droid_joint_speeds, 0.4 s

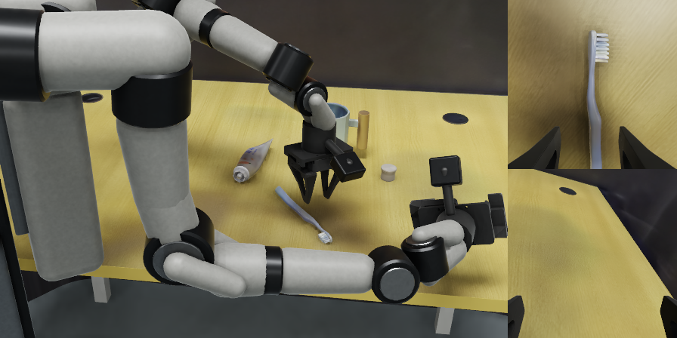R joints 5 -2 20 -90 -17 -18 -62, 585 -166 107, 72 68 -13, 69 -66 31, 89. L joints -50 21 -70 -98 -6 66 -57, 415 6 66, -3 -7 -100, -100 -6 3, 38. Camera -72 -852 685, 34 80 -50, 92 -39 0

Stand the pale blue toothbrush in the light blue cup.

[0.00, 0.00, 0.00, 0.00, 0.00, 0.00, 0.00, 0.00, 0.17, -0.07, -0.01, 0.18, -0.08, -0.11, 0.10, 0.57]
